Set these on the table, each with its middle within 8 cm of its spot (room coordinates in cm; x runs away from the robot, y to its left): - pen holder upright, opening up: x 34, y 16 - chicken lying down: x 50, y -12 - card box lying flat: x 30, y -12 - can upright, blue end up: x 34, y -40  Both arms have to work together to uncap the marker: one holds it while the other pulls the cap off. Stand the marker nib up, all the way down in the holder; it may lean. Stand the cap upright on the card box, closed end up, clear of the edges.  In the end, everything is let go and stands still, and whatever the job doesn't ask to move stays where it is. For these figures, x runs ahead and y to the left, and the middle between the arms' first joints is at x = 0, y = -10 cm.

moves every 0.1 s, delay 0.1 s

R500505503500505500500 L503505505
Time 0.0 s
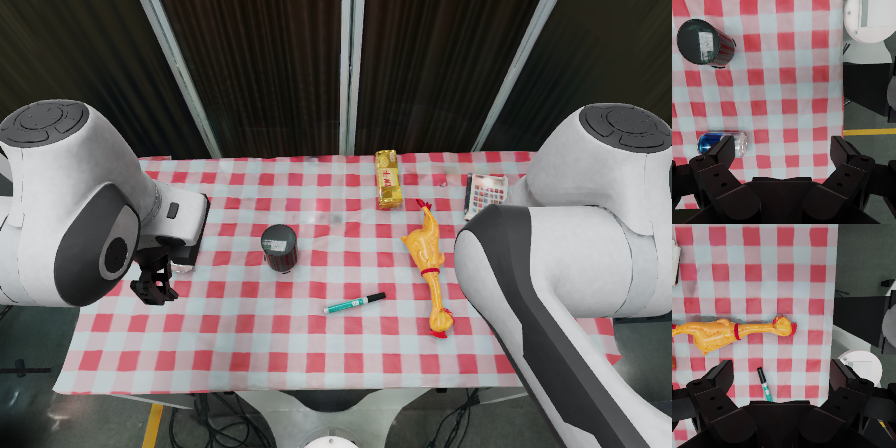C561 R565641306502600500501500400085e565559187 L443643309497600501494501400085e440558191

R499509507500510500500 L506510511
R499516512500514500500 L511518518500499500500
R498519514500517500500 L514522522
R499519514500518500500 L514522522500498499500
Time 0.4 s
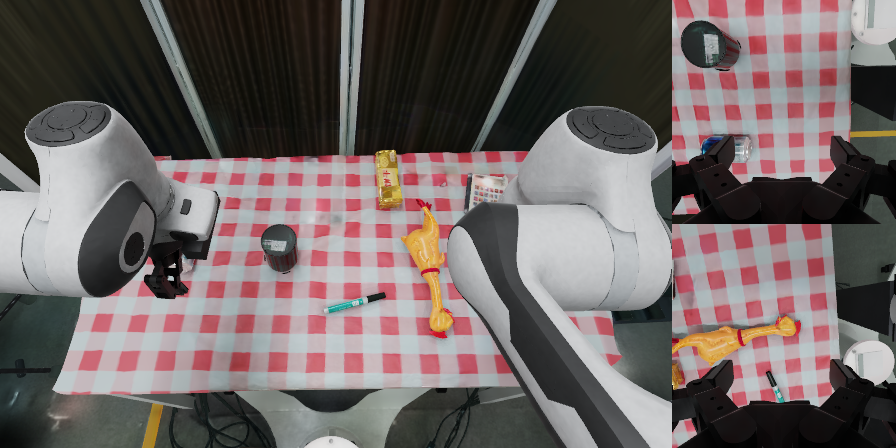C561 R565645309501600500485500401085e563557191 L446648314497600501495501400085e440556197

R498518514501518500500 L513521522
R498518514501518501500 L513520522
R498519513500518501500 L514520522500499500500
R499520513500518500500 L514521522
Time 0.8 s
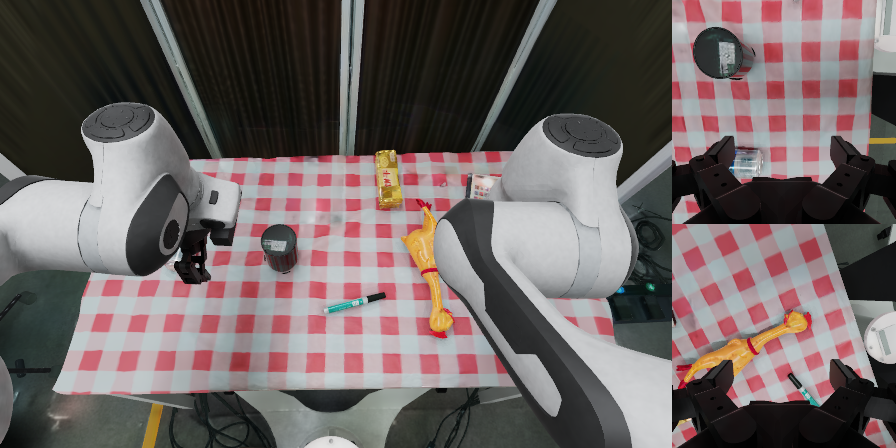C561 R564653314501600500459500409085e561554200 L451657322498600501496501400085e441552210

R499518515500517500500 L513521522499498500500
R498518515500517500500 L513521522
R499518514500518500500 L514521522500499499500
R499518515501518500500 L513521522500499499500
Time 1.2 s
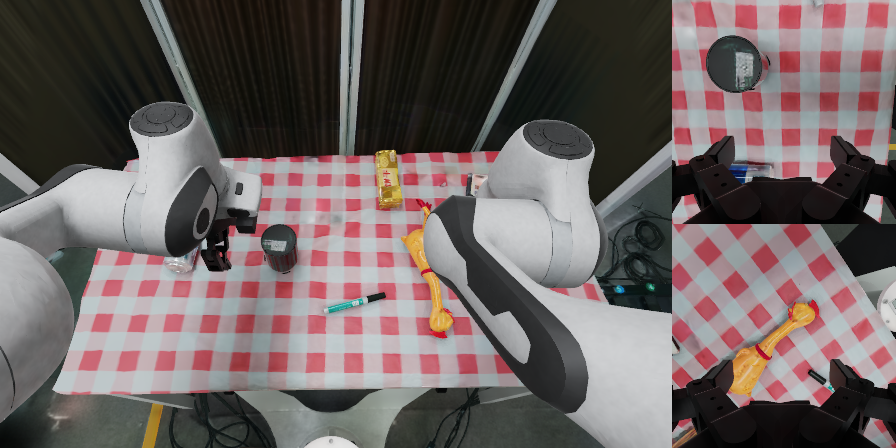C561 R564661319500600500436500423085e560552209 L456666331498600501498501400085e442551225

R498518514501518500500 L513521521500498500500
R498518514500518500500 L514521523
R498519514500518500500 L514521523500499500500
R499518515500518501500 L512521522
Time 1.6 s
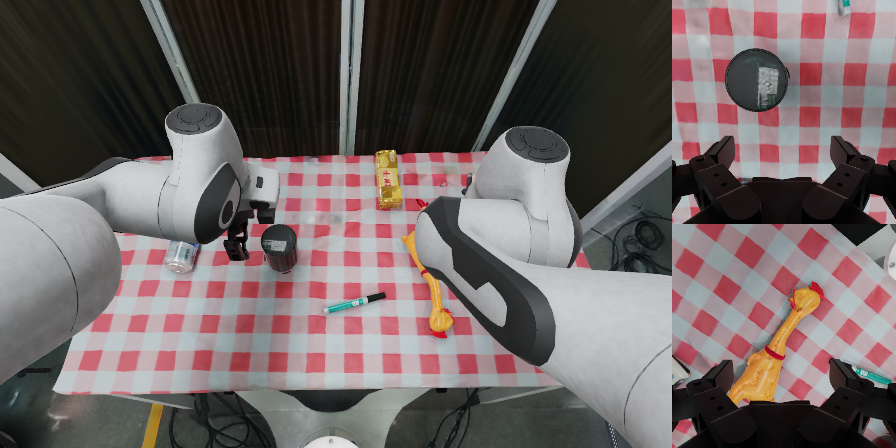C561 R563668324500600500418500443085e560551219 L461674340499600501500501400085e444552238

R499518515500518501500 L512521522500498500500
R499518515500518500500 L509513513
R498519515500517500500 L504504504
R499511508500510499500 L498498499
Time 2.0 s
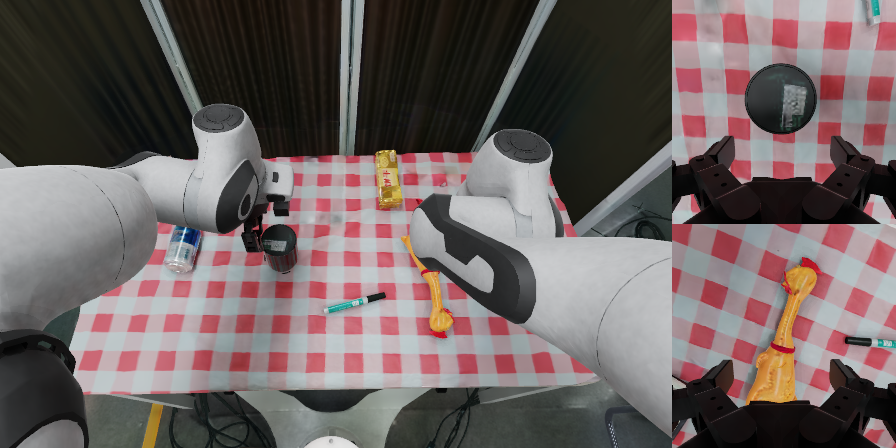C561 R562676330499600500406499467085e561551229 L465681346499600500502500400085e445554249

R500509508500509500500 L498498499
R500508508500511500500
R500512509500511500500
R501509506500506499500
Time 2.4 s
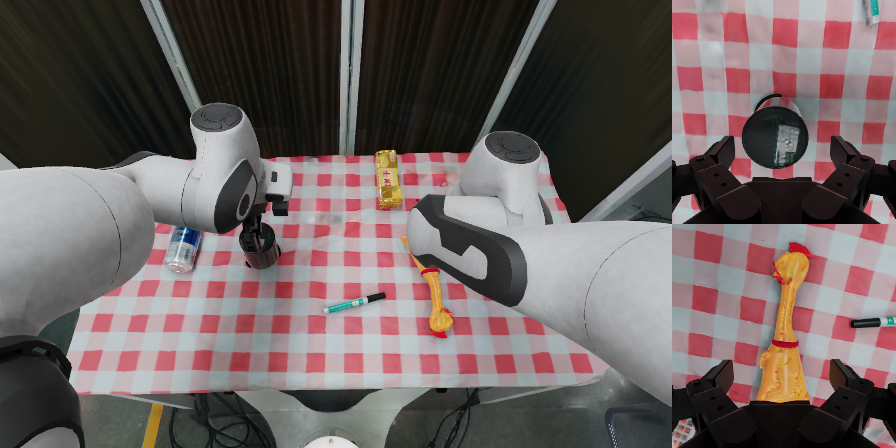C561 R561680333499600500402499482085e562551235 L465680346499600501502501400085e445554248

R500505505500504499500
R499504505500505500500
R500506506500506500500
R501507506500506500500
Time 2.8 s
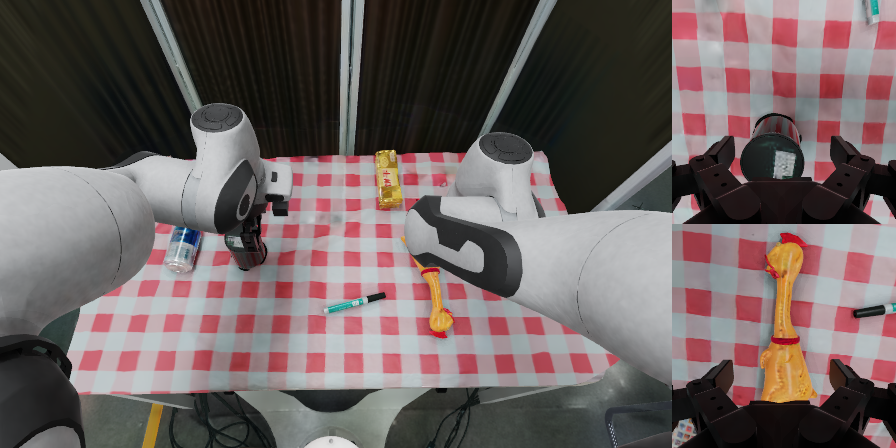C561 R561682335499600500401499490085e563552239 L465680346499600501502501400085e445554249

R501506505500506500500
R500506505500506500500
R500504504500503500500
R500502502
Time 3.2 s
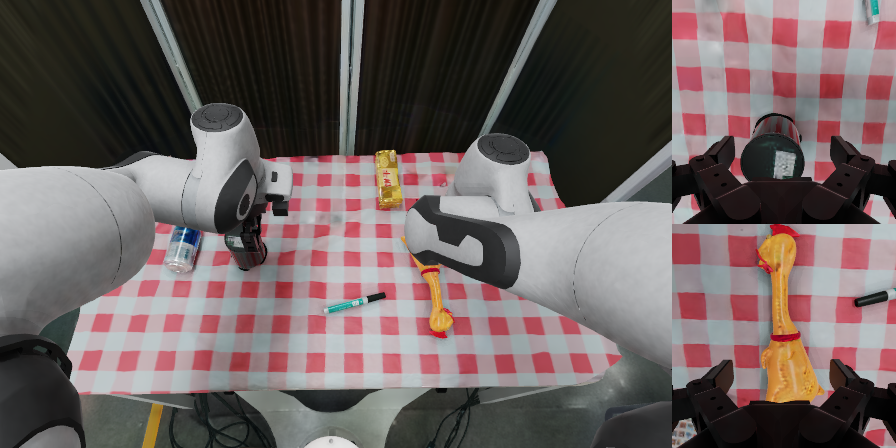C561 R561685336499600500400499498085e564553242 L465680346499600501502501400085e445554249

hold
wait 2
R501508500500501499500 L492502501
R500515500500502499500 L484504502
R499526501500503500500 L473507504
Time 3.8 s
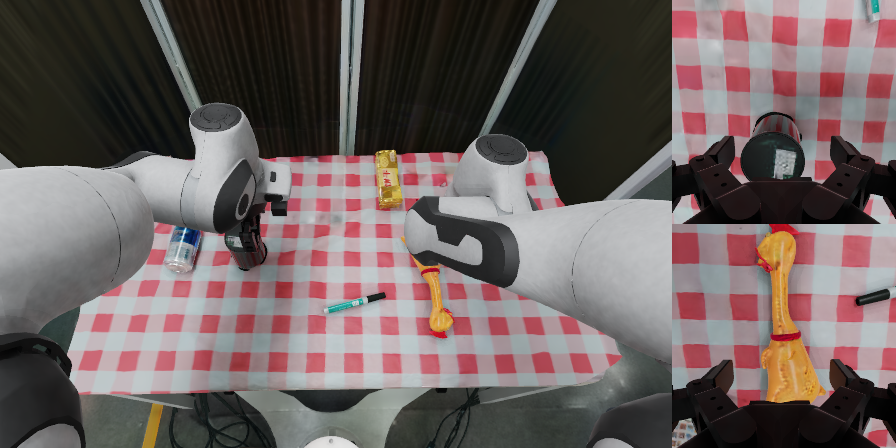C561 R561686337499600500400499499085e565553244 L463681346499600500502500400085e444554249

R499531502500504500500 L470508505
R500532502500503500500 L469508505
R500532502501502500500 L470507505
R500529501 L476512504
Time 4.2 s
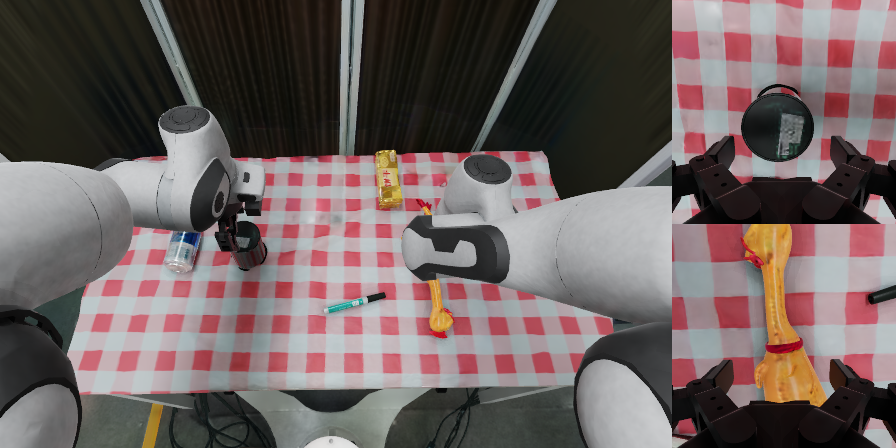C561 R561698337499600500400499504085e567556253 L451684348499600500502500400085e442555251

R501529501 L482518503
R501525500 L494525502
R500522502 L500526501
R500511502500500499460 L505521501
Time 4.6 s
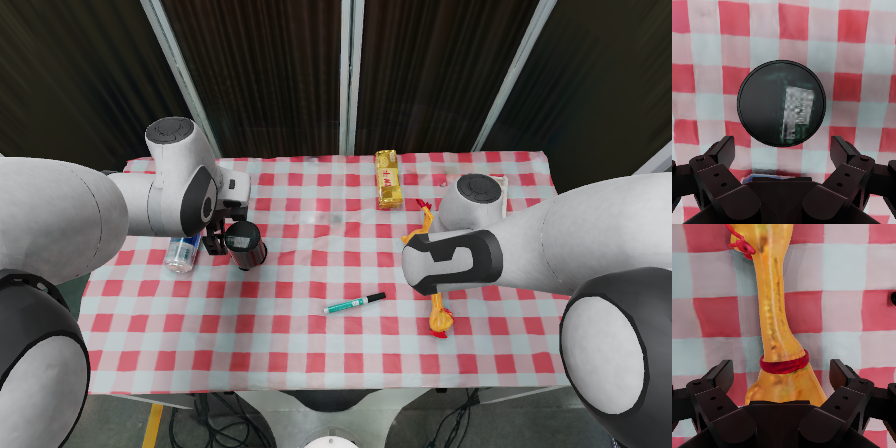C561 R561709337499600500400499504085e570561262 L444692349499600500502500400085e441557256

R500503502500500499460 L508515500
R501499501500500499460 L512508500
R501500499500500500460 L515505500
R501501499500500500460 L516504501
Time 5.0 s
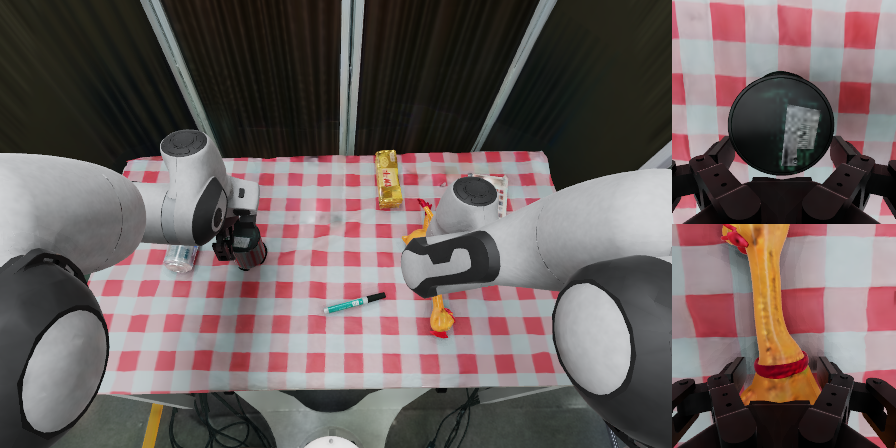C561 R560711337499600500400499504059e570562264 L448697349499600500501500400085e442559261

R501501499500500500460 L515505501
R501501499500500500460 L509503501500500500460
R500501500500500500460 L503502500500500500460
R499492501500500500463 L499500500501500500460
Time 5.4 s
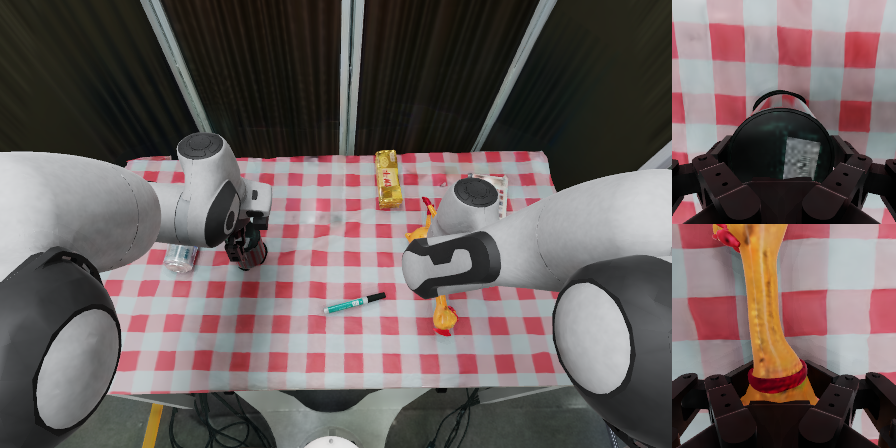C561 R561712337499600500400499504030e570561263 L453699349499600500501500400081e443560262

R499483501500500500478e492492487 L499501499500500500460
R500470500500500500491e490486475 L500501500500500499460
R499464499
R500474497
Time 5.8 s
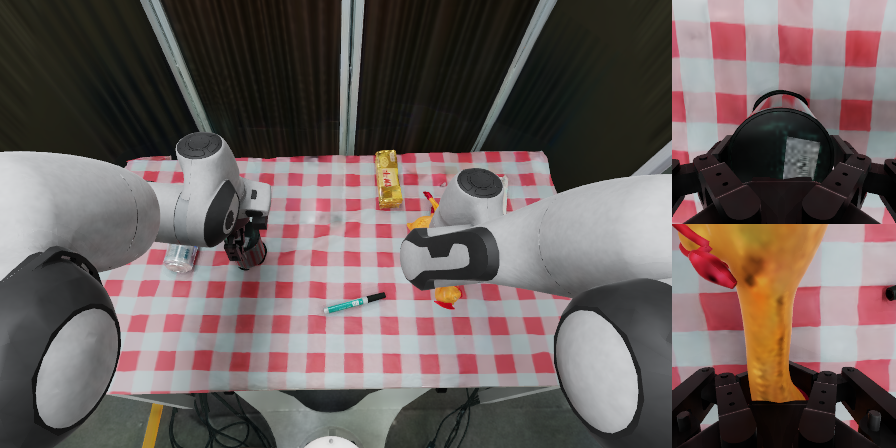C561 R561704338500600501400500504000e568559259 L452699349499600500501500400081e443560262

R501490498 L501492499
R499502499 L501484499
R499503500 L501484499
L500485499
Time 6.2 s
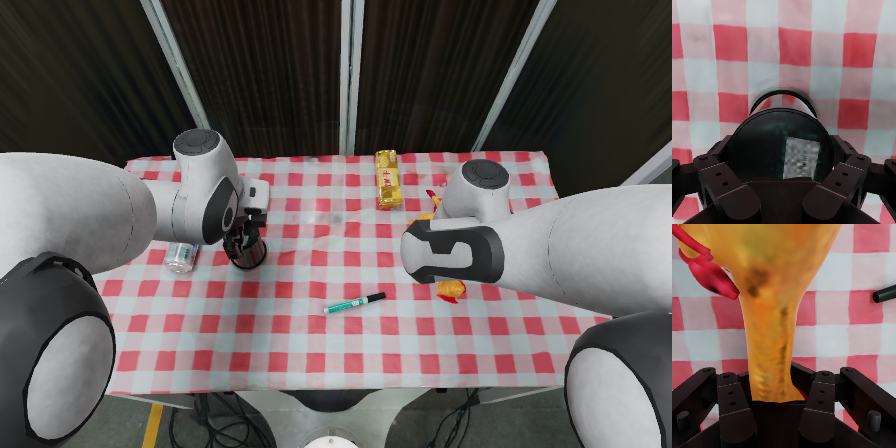C561 R561699337500600500400500504000e567557254 L453696349500600500501500400081e443559260

L500489499
L500487500
L501486500
L501490500
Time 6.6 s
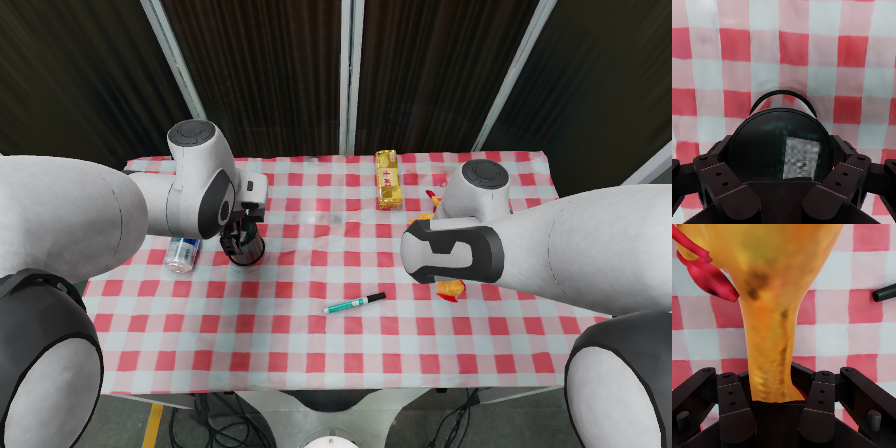C561 R561699337500600501400500504000e567557254 L452691349499600500501500400081e442557257

L501492500
L500490500
L500489499
L500491499
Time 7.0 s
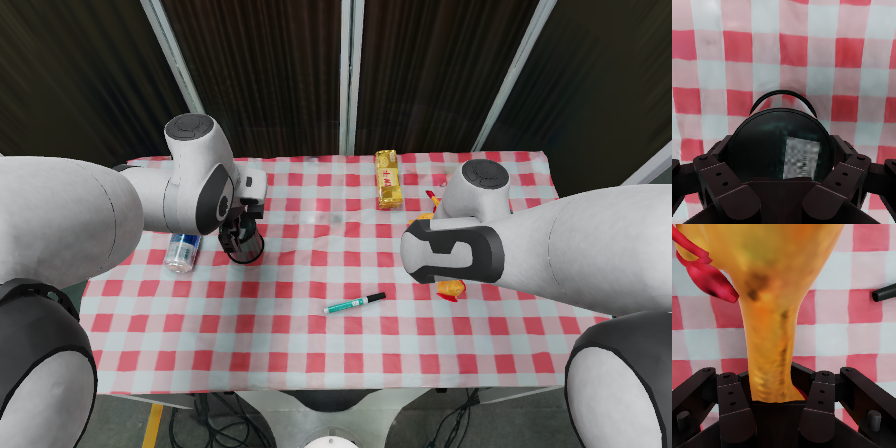C561 R561699337500600501400499504000e567557254 L452688349500600500501500400081e442556255

L501496499
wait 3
L500498501
hold
hold
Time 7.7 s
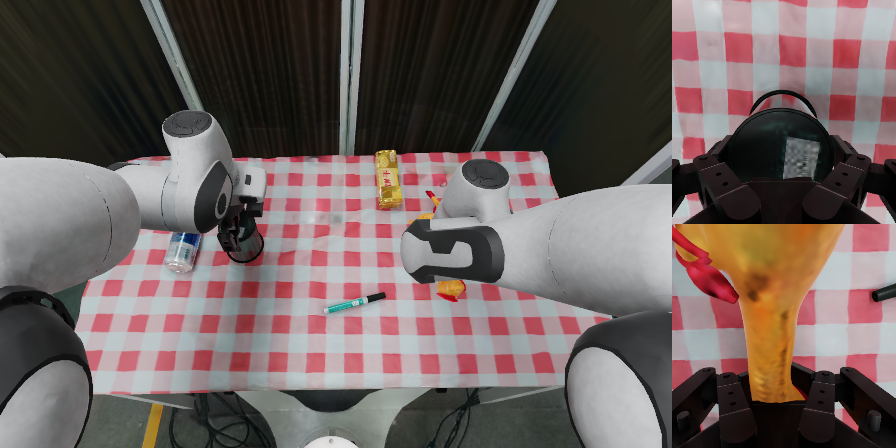C561 R561699337499600501400499504000e567557254 L452687349500600500501500400081e442556254

hold
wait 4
R498492501504498500500 L500499498501500496490
R496483502508496500500 L499497496501500491490
R492478502511492500500 L497495494500500485490
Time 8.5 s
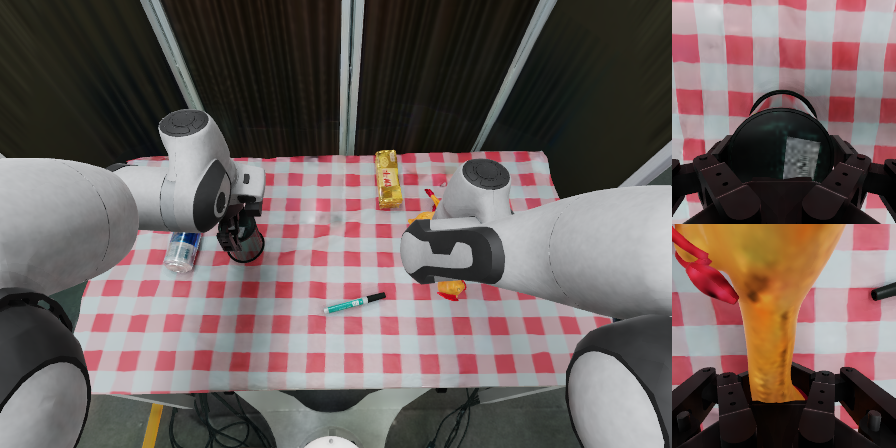C561 R560697338499600504400499502000e566556252 L453686349503600500501500400081e442556253

R489479502511489500500 L497495494500500482490
R485487505508487501500 L499494494500500481490
R483493506505486500500 L499494493501500481490
R479499507501484500500 L499494493500500481490
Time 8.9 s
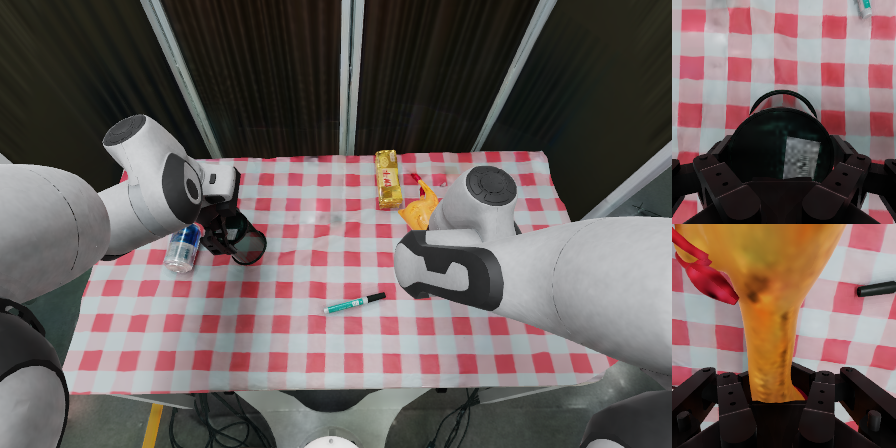C561 R555690339497599517401500485000e564553244 L452684346528596501502500400081e440555251

R478503509500482500500 L497494494500500481490
R478505509498481500500 L497494494500501481490
R479505510498482500500 L498495495500500481490
R478504509498482500500 L497495495500500481490
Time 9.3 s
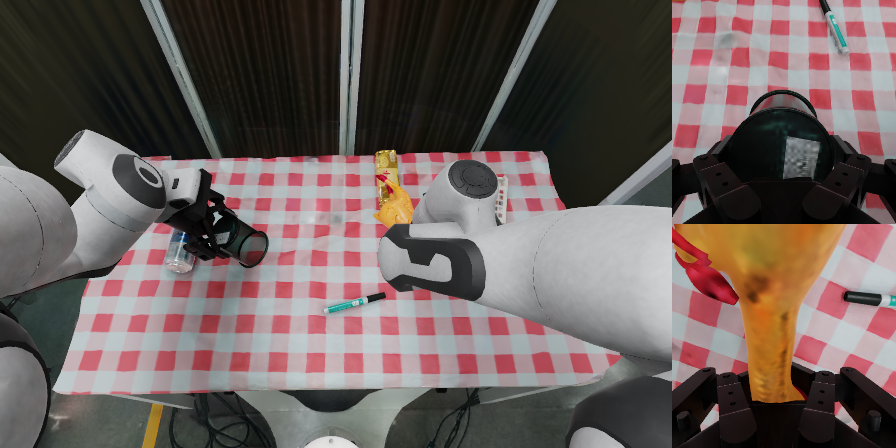C561 R547690342494599515409500459000e563554247 L451681343553585501502500400081e437555251

R477504509499482500500 L497495496500500482490
R478505509499482500500 L497494496500500482490
R478505509499482501500 L497495495500500482490
R478505509499481501500 L496496494500500481490
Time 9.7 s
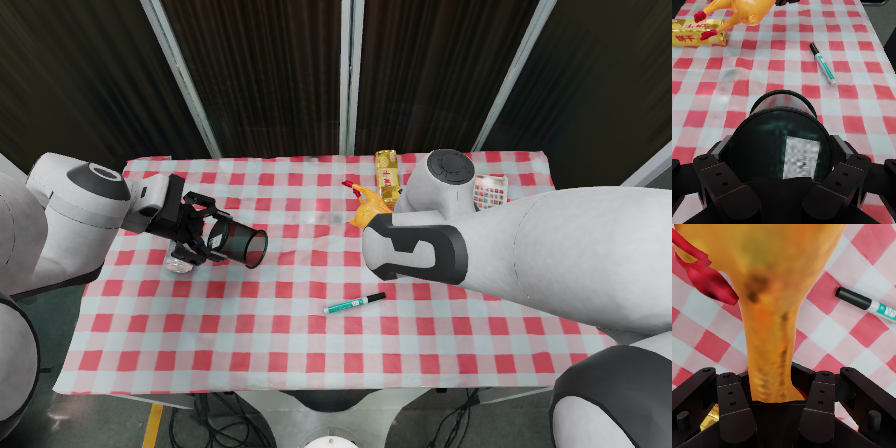C561 R538692345490599511423500436000e562556252 L450678340574568501502500400081e432557255

R478505509499481501500 L495496494500500481490
R478505509499482501500 L495495495500500482490
R479505510499482501500 L496494495500500482490
R479505509500482501500 L497494495500500482490
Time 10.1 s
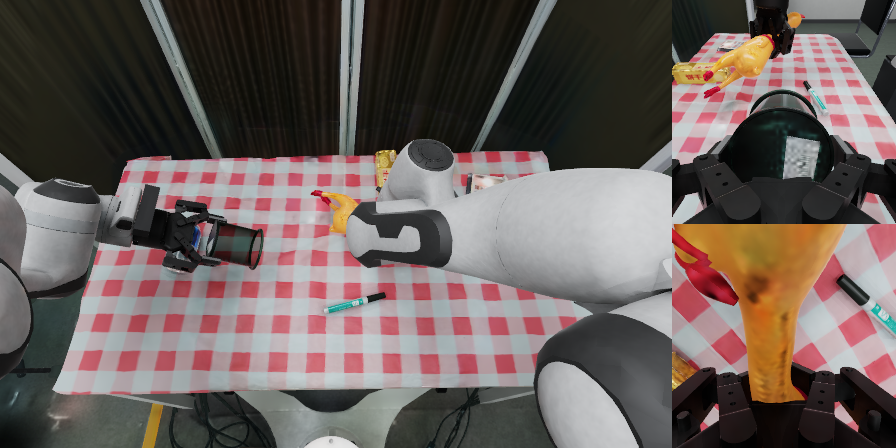C561 R528693348486599507444498417000e562559258 L449675337589545502502500400081e426561261

R479505509500482501500 L496495494500500481490
R479505509500482502500 L495496494500501482490
R479505509500481502500 L495495494499501482490
R480505510500481502500 L495495495499500482490
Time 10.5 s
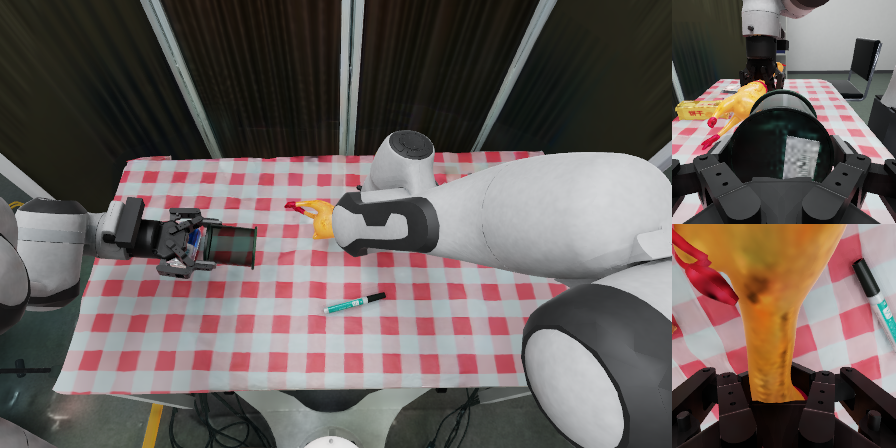C561 R519695351483598503469497405000e563562264 L447672335598520502502500400081e418567268

R479505509500482502500 L496495495500500481490
R478505509501482502500 L497499497500500489490
R479506509501482502500 L499502500
R480508508501483502500
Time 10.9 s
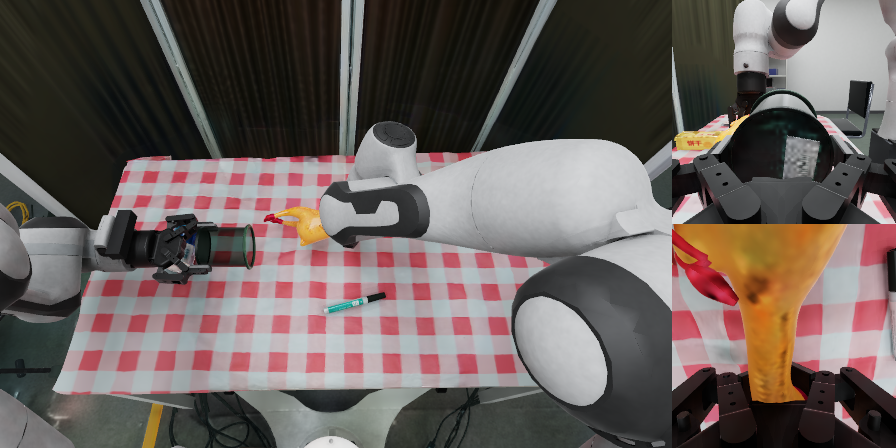C561 R510696354480598498497498400000e563566271 L446671333600499503503500400081e412573274

R481508509501484502500
R488516506501490502500 L500503499
R494522503500495501500 L499503499
R499521502
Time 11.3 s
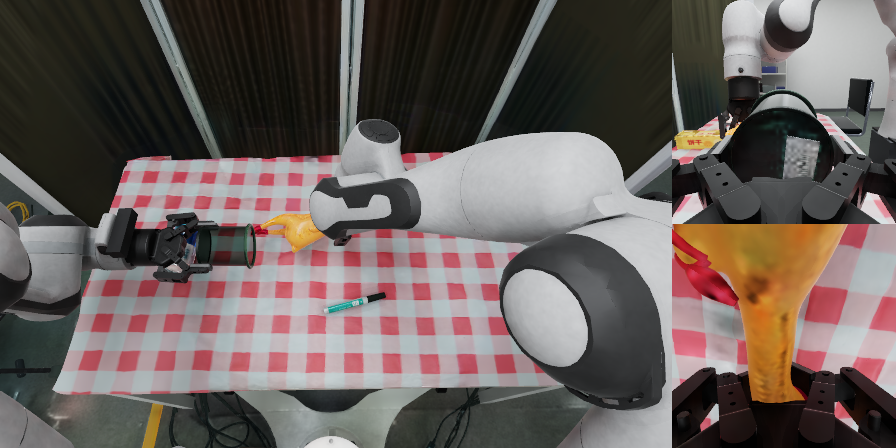C561 R504701356477597495515499401000e564571277 L446670333600500502502500400081e412573273

R500516503
R500511502
R499512501
R500512501
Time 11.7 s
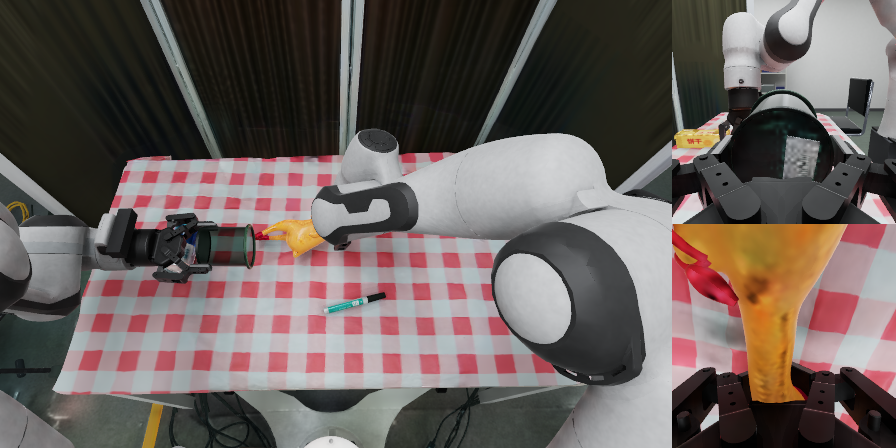C561 R503706357477597495517499401000e564574280 L446671333600500502502500400081e412573273

R501510502
R501508501
R500509501e493503503
R499510501e493504504
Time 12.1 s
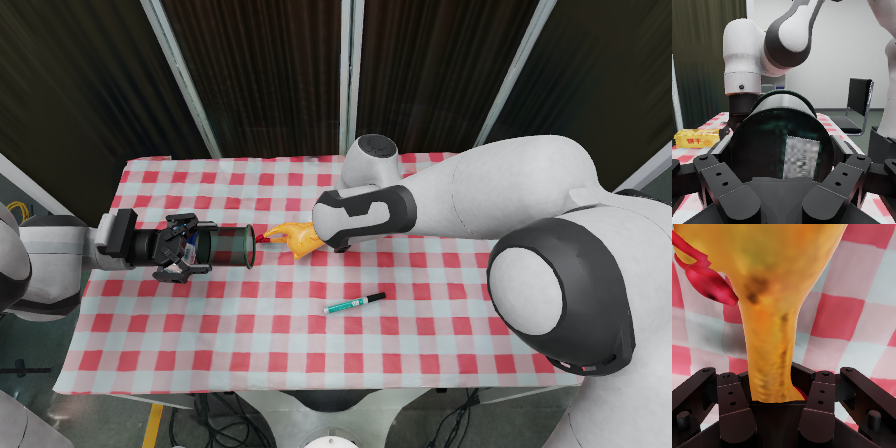C561 R504709357477597495517499401000e564576282 L446671333600500502502500400081e412573273

R499508501
R499504501500499500540
R501502502501500500540
R500502501500500500540
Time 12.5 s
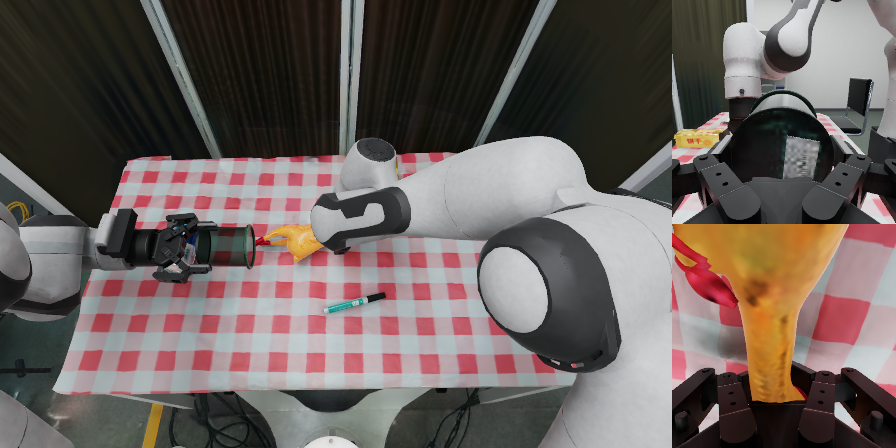C561 R503711357477597495517499401008e562576283 L446671333600500502502500400081e412573273

R500502500500500500540
R500502500500500499540
R500501501500500500540
R500501501500500500538
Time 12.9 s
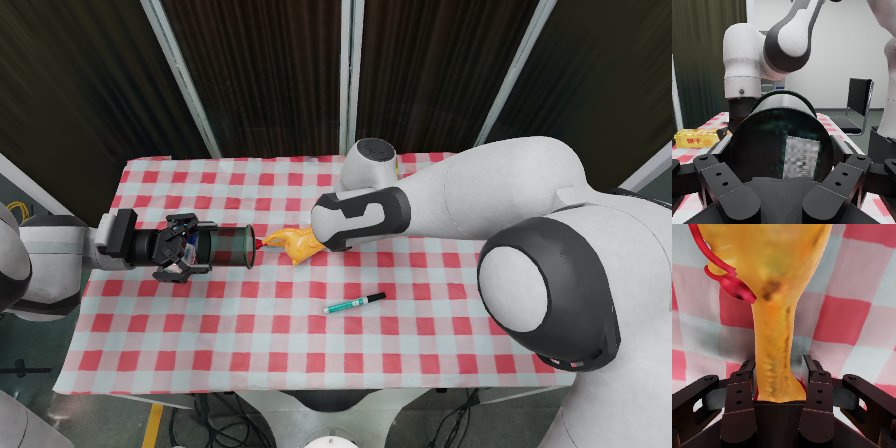C561 R503711357477597495517499401042e562577283 L446671333600500502502500400081e412573273

R501502500500500500529
R501501500500500500520
R500500500500500500512
hold
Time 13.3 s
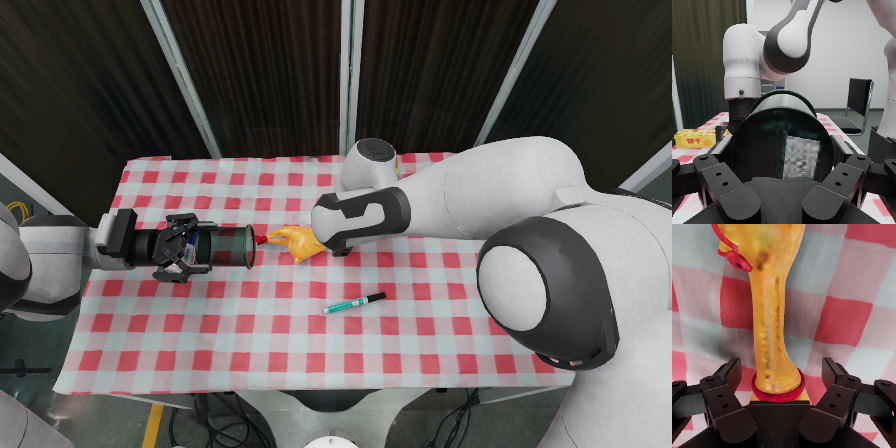C561 R503712357477597495517499401073e562577283 L446671333600500502502500400081e412573273

hold
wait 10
R503487501
R506474501
R507462499500500502500
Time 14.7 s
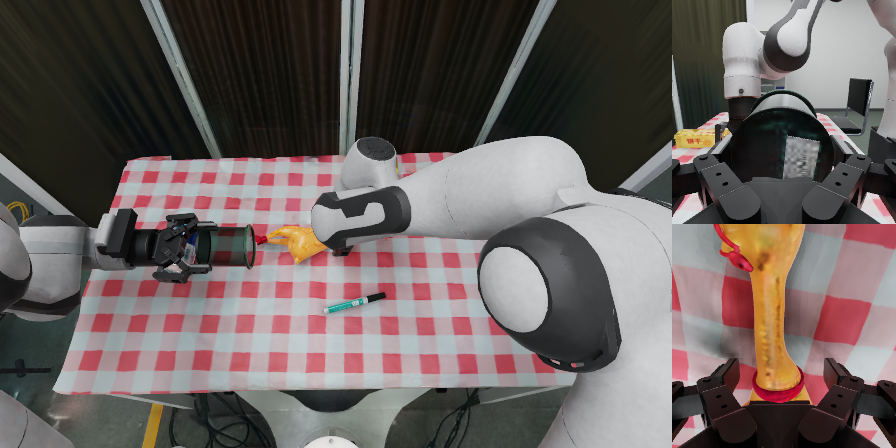C561 R504709357477597495517499401075e563575281 L446671333600500502502500400081e412573273

R506460495500500504500
R501469491500501508465
R498474489500502511465
R492482485500502515469
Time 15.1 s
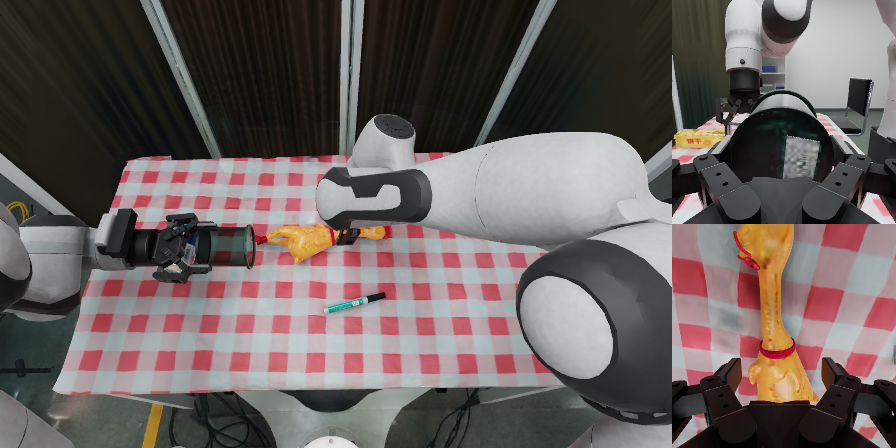C561 R505694356470595495516500401067e566568273 L446671333600500502502500400081e412573273

R489486484500502518478
R486489482500502519487
R487489483500502519500
R486489483500502519500
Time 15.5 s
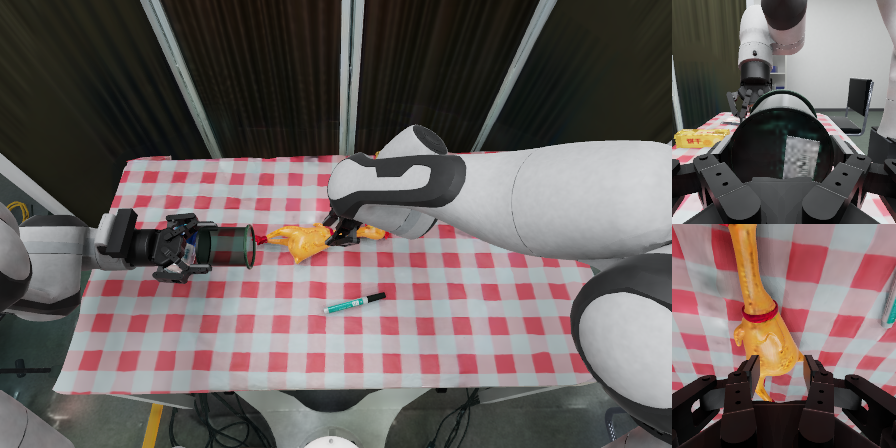C561 R500688349448585495513502401040e574565269 L446671333600500502502500400081e412573273

R486489483500503520500
R486490483500503520500
R486490483499502519500e531510502
R486489483499502519500e531514503
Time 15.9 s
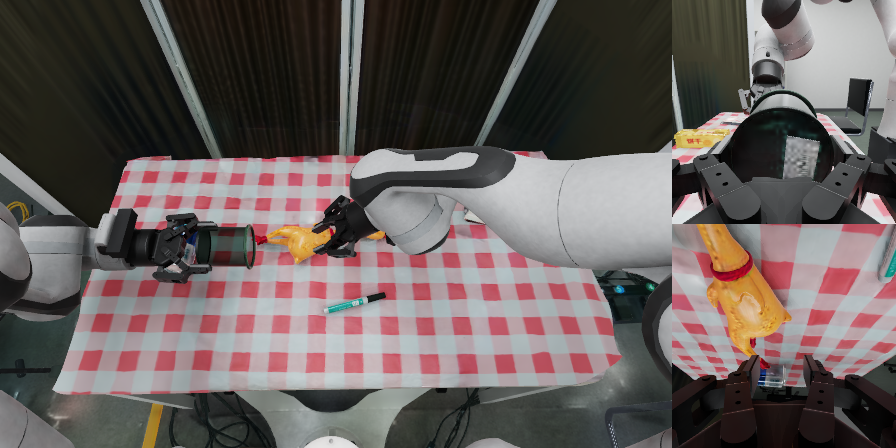C561 R494684342426567496508504400040e586568269 L446671333600500502502500400081e412573273

R486488484499502519500
R487489483499502519500
R488490483499502519500
R487489483499502519500
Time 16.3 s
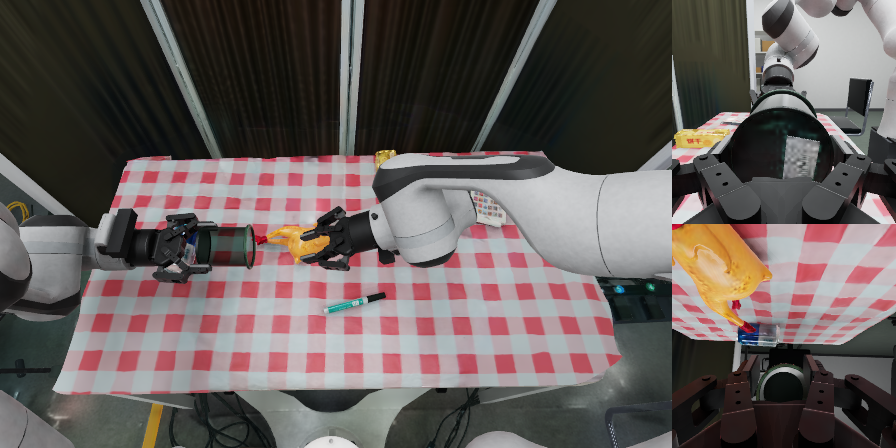C561 R488679335410544496505503400040e599576271 L446671333600500502502500400081e412573273

R487489483499502519500
R487489483499502518500
R487489483499502519500
R486491485499501516500
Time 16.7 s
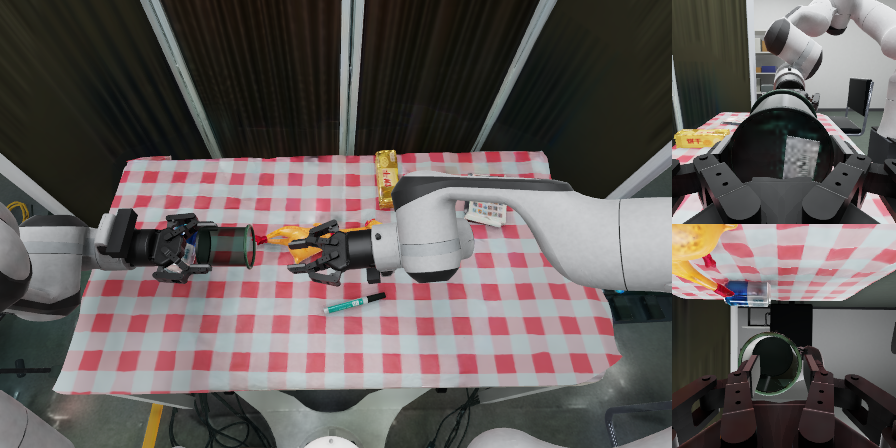C561 R482674328402518498503501400040e613590274 L446671333600500502502500400081e412573273

R486494489499500513500
R489497493499500507500
R489498497499500504500
R490500500
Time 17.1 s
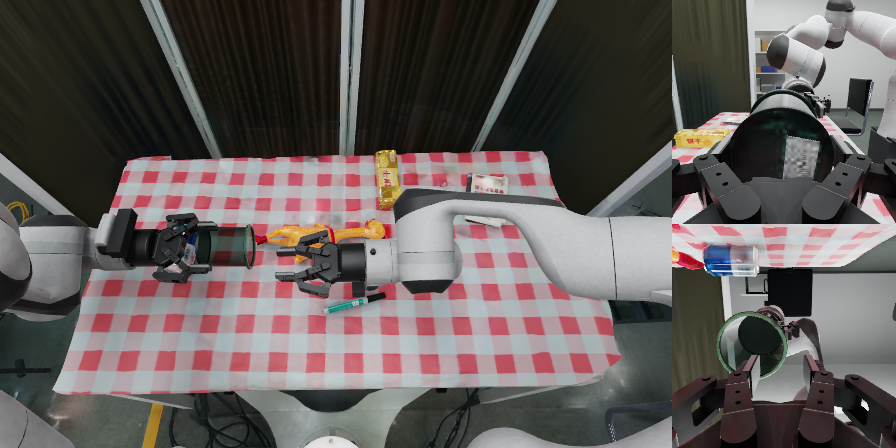C561 R477671323400502498502500400040e619602276 L446671333600500502502500400081e412573273

R490501500
R491502500
R493500500500501501500
R493500501
